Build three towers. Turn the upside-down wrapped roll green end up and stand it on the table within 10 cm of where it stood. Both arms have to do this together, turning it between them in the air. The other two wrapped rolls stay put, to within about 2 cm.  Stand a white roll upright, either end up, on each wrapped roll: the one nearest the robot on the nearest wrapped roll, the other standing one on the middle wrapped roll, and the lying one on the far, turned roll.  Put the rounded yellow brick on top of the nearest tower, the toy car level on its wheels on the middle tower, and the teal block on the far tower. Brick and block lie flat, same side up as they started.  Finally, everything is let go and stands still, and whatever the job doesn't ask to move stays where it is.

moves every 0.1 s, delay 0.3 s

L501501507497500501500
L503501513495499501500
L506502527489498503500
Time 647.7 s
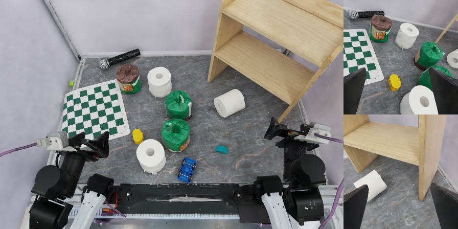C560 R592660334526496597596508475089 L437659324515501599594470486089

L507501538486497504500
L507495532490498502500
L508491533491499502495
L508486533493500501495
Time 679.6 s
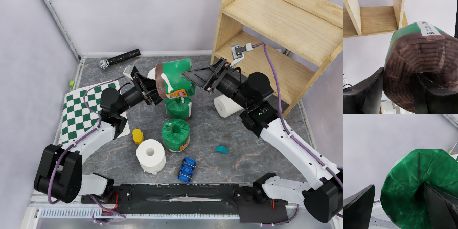C560 R511630361422483560524581554071 L496654365585479548480402492037

hold
hold
hold
hold
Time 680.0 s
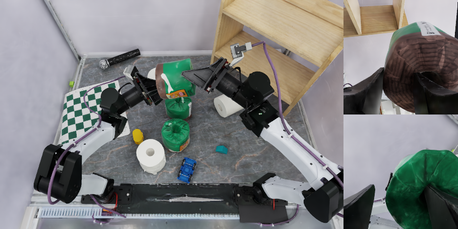C560 R511629360421482558523580555071 L496654365586479547480402492037

hold
R501501501500501501491
R502501501500501501491
R502502501500501501468
R502502501500501501474
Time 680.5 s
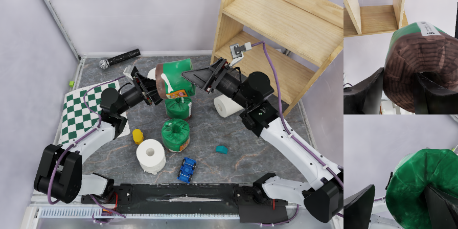C560 R511629360420483558523580555069 L496654365586479547480402492037

R502503501500501501460 L500502502
R502503501500501501469 L501505504
R502504501500501501461 L501505504
R502504501499500501463 L501504504
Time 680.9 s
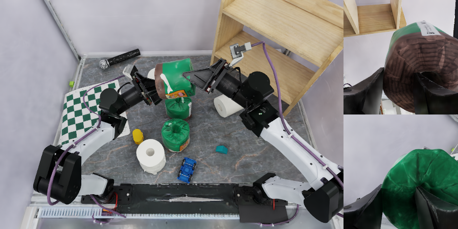C560 R511629360420483558523580555040 L496652364586477546479403490037

R502504501499500501463 L500503504
R502504501499500500463 L500503504
R501504500 L500503504
R500503499 L500503504
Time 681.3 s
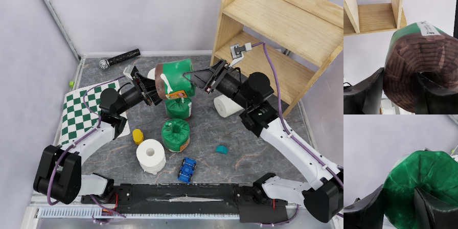C560 R511629360420482558523579556038 L496653364586478546479403492037

R500503499 L500502504
R500503499 L500502503
R500502500 L500501503
L499501503
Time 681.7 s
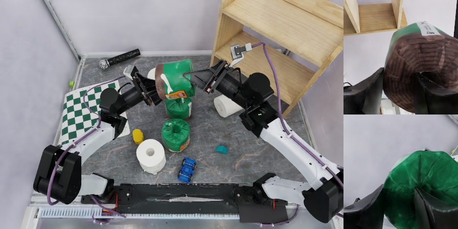C560 R511630360421482558523579556038 L496653364586478546480402492037

L499500503
L500500502
hold
hold
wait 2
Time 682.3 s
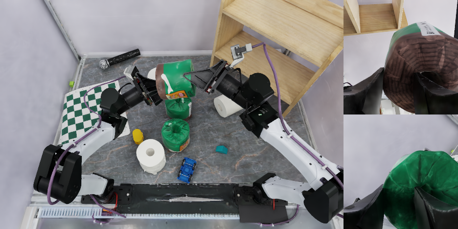C560 R511630360421482558523580556037 L496653364586478546480402492037

L499500501501500500520
L499500501501500500520
L499500501501500500519
L500497497
L500496494500503499500
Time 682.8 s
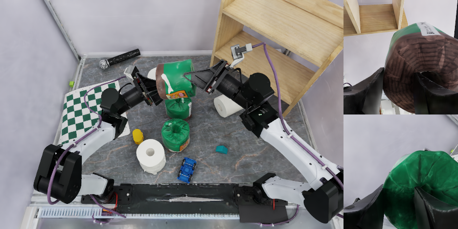C560 R512630360421482558523580555037 L496654365585479548481402491053

R499497499 L500496493500504499500
R500496499 L500496493500504499500
R500496499 L501496493500504499506
R500495499 L501497493500503500506
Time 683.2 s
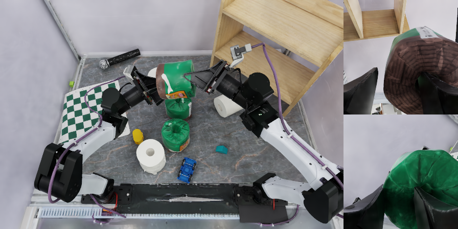C560 R511631360421484559523581554037 L496655366584479550481402491055

R500495500 L501497494
R500496500 L501497495
R501496501 L500497496
R501496501 L500497496
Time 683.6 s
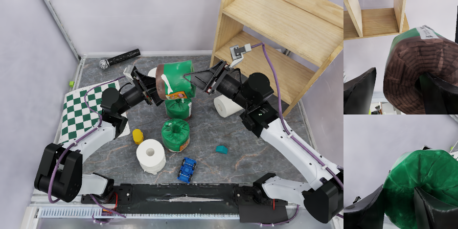C560 R511631360420484558523581554037 L496654366585479549481402492060

R501497501 L497499497501501500505
R501497501 L494502497500501500505
R501498502 L486507498500499500509
R501499502 L478510499499497500506
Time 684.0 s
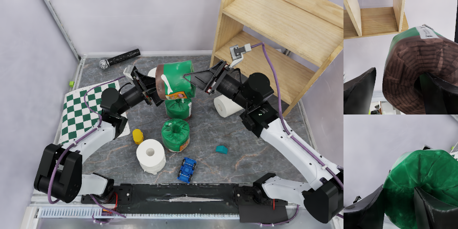C560 R511631359420483557522580555037 L496654365585479548480402491061

R501500502 L469513501498492499509
R502501503 L463513504497489499505
R502501503 L462513512496485499506
R502500502 L463512520494483500500
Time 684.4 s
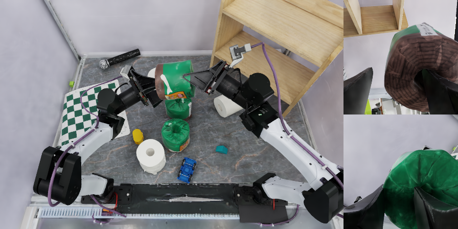C560 R511630359419482556522580556037 L492654365585478549480402490071

R501500502 L474513519494487500500
R498503503500501498490 L474515525492485500500
R496505504500501497490 L473515531491484500500
R494506504500500495490 L469514536491481500500
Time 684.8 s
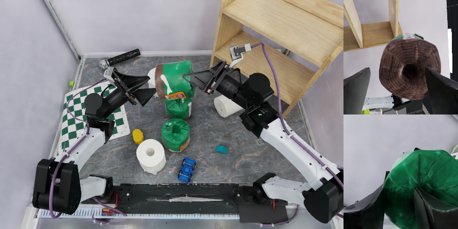C560 R511630359419483557522580556037 L480652367577475559480403485077

R487509505501499492490 L465510540492480500505
R482510505502498489490 L465508541494480500505
R478509505503497487490 L463509543494480500500
R484504503503497490490 L473515536494484501500
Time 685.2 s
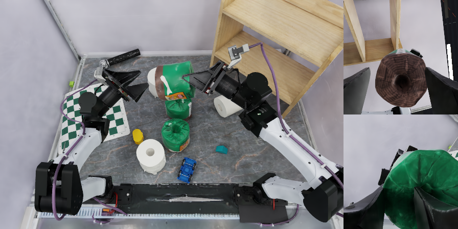C560 R510634360419486557526580555037 L472652373567477570481403486078

R484507503503497489490 L472517536494485501495
R481509503504496488490 L470516537494484501495
R475512504504495486490 L464514542495482501500
R480508502504496489490 L471515535495485501500
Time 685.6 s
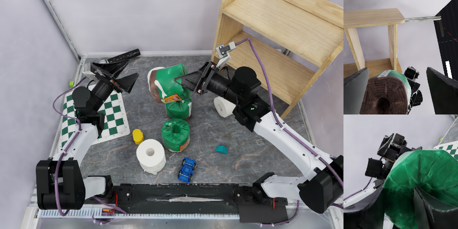C560 R504639362417496555533576555037 L463649382555476580481403484081

R480511502504496488490 L471516534495485501493
R479512502504496487490 L468516535495485501493
R473511504505495486490 L462514541495482500495
R479508503504495489490 L469515534495485500500
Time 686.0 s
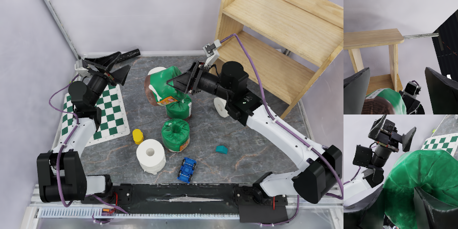C560 R498644364415506551540571558037 L454648390544476587482403482077

R479513503504495489490 L469517533495485500494
R479515503504495488490 L467516533495485500494
R472515503506494486490 L460514539495482500500
R477509501505495489490 L467516533494485501500
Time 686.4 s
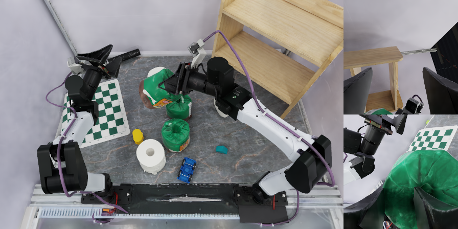C560 R491650365414517548546564561037 L446647398532476592483403481070

R477514501505495488490 L467517532493485500493
R477518502505494487490 L465517532493484500493
R473517504506494486490 L462517535493483500495
R470524503506493484490 L465519532492484500494
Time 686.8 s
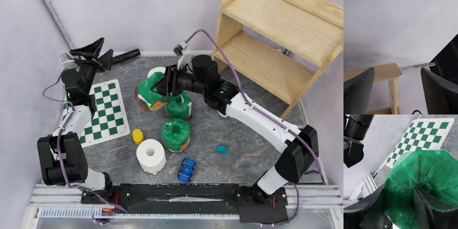C560 R483656367414527544551556565037 L437646406520476595484404479065

R470530502506493483490 L470521526492486500494
R475527501506493484490 L477521521492489501500
R476529502506493483490 L483522516493492501500
R478530503507493482490 L488523514493494502500
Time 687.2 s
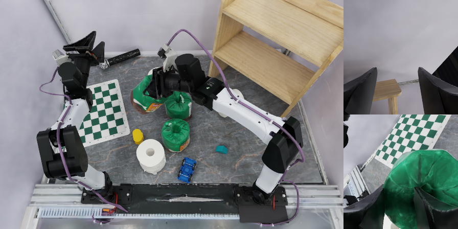C560 R475664368417537541555546570037 L429644413508476597485404477056

R481525503506493485490 L492525512493496502500
R483530503506493483490 L493524511493496502500
R486534503506493481490 L494523510493497502500
R489527503506494484490 L494523510494497502500
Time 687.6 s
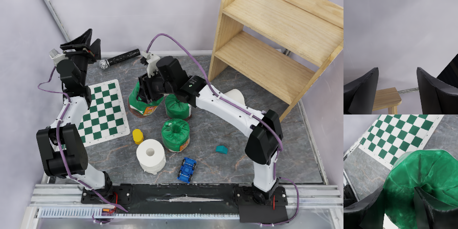C560 R466675370421549537557533575037 L426643415503477597486404478054

R493531502506493483490 L495520509495497501500
R498530502505493483490 L497514506496498501500
R498525504505493484490 L498506502
R500522504504494486490
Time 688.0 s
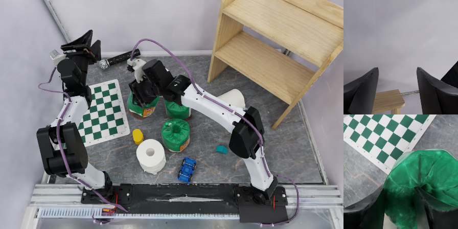C560 R461687372429561535556518581037 L424648417501481598487403481054

R502520501503495487490 L501498498
R504516499502495489490 L501497498
R503512499502496491490 L501497498
R502509498502496493490 L501497498
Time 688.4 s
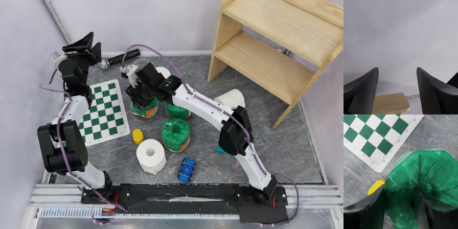C560 R460696374437569535554507584037 L424650418500484599488402484054

R501506498502497495490 L501497498
R500506497501497496490 L501497498
R500505498501497496490 L501498499
R499506498501498497490 L501498499
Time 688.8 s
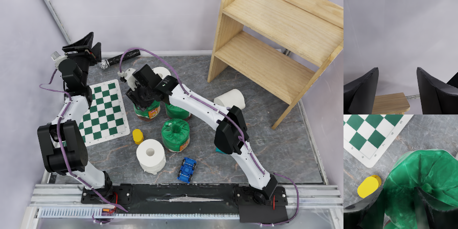C560 R461700375441573534552502585037 L424650418500484599488402484054

R499504497501498497490 L500498499
R499502497 L501498499
R499501496 L500498499
R498501496 L500498499
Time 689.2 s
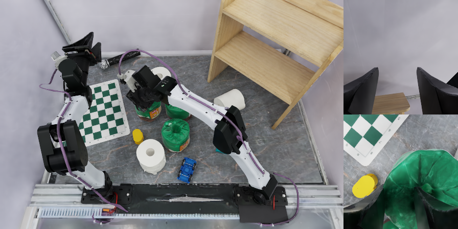C560 R462702376443575534551499586037 L424650418500484599488402484054

R498501495 L500498499
R498501495 L500498499
R499500496 L500498499
R499498497 L500498499
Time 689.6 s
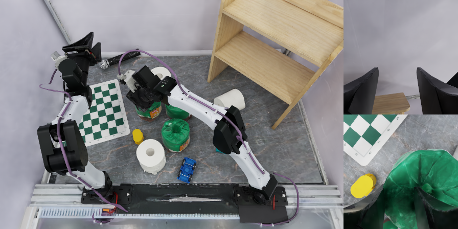C560 R462702376443575535551499586037 L424650418500484599488402484054

R500497499 L500498499
R500497501 L500498499
L500498499
L500498499
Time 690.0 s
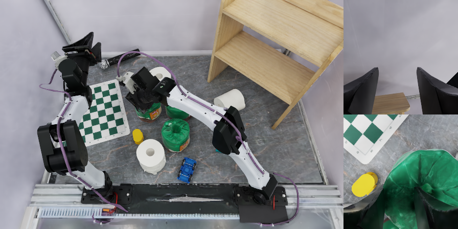C560 R462703375444576534550498587037 L424650418500484599488402484054

hold
hold
hold
hold
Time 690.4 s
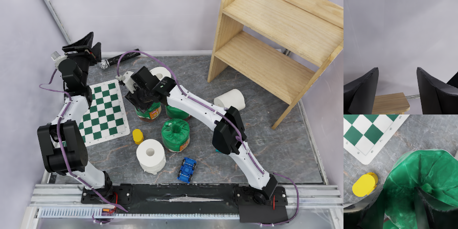C560 R461702375444575534550498587037 L424650418500484599488402484054

hold
R500504500
R500507500499500499490
R500507500
R500510500
R500510500
R501510500499500499490
R501513500
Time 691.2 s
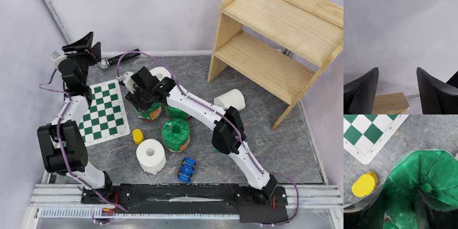C560 R461703375444576534550498587037 L424649417500483599489402483054

R501516500498500498490
R501516500
R500516500
R500515500
R501514500
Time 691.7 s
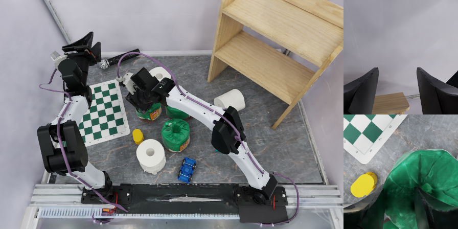C560 R462706375445577533550499587037 L424649417500483599489402483054

R501515500499500499490
R501516500
R500512501
R500514501
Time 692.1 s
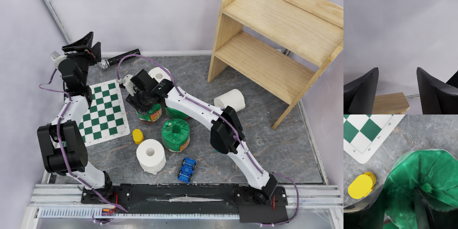C560 R462708374446578532550499587037 L424649417500483599489402483054

R500516500
R500516501
R500514501
R500500500
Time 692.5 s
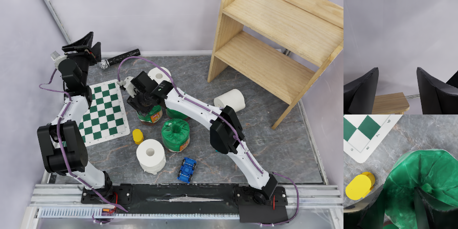C560 R462712374447579532550499587037 L424649417500483599489402483054

R500500500
hold
hold
hold
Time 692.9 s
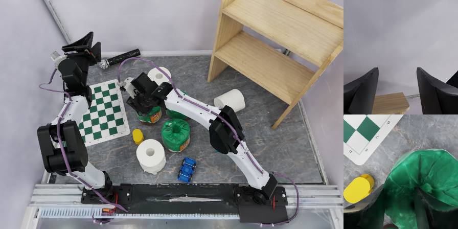C560 R461712375446578532550499587037 L424649417500483599489402483054

hold
R501501499500500500515
R501500499500500500515
R501500499500500500520
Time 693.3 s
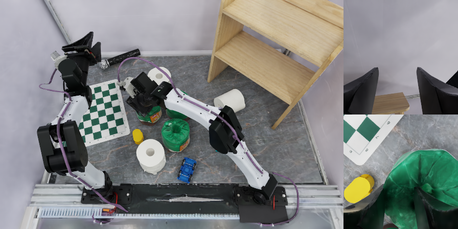C560 R461712375446578532550499587037 L424649417500483599489402483054

R501499499500500500507
R501497499500500500509 L504503498498500502500
R501496499500500500506 L508505497496500503500
R501490498500500500509 L516511493491501508500
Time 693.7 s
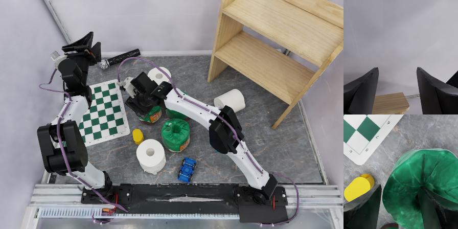C560 R461712375446578532550499587055 L424649417500483599489402483054

R501483496500500500506 L525516490486501512500
R501473495501500502509 L531523488482502517500
R502468493501500502506 L535530487478502519500
R512464492500502502508 L531538488476502520500
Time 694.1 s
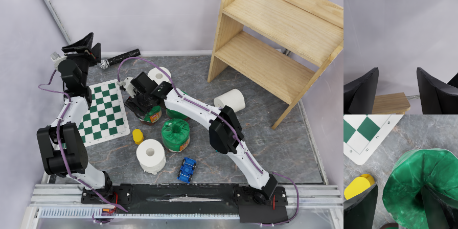C560 R461711375446578532550499587063 L424649416499485599490402485054

R521454492500503503505 L527543489474501521500
R520457493501504504500 L518535492480501517500
R529456494500505503500 L515528493482501516504
R537464494498507501500 L514520492485502515500
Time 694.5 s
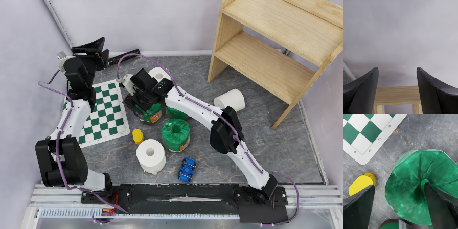C560 R461706375445577533550498587073 L434653411503501600505400500054

R545473496496509499500 L516516490485502515500
R551477498495511498506 L519514488486503515500
R553476497496512499506 L517515487485503516500
R553475496496512499500 L515516487485503516500
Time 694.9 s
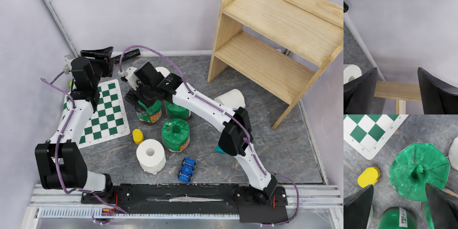C560 R466693373443574535551498586075 L438662409503518598517403518057

R540482495497509499500 L510513490488502513500
R540482495497509499500 L510513489488503512500
R542486494497510498500 L510514488488503513500
R550488492496511497500 L513513486487504514500
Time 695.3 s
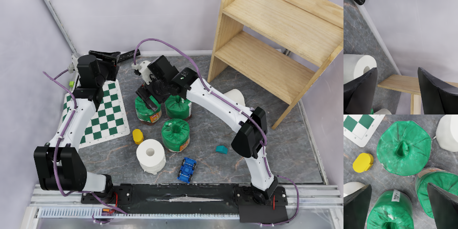C560 R479686373447575538558500581080 L444666405503530595529409528057

R542489494497510498500 L511509489490503512500
R543485494497510499500 L510511488489503512500
R544486493497510499500 L509514487487503513500
R550489491496511498500 L511515485486504514500
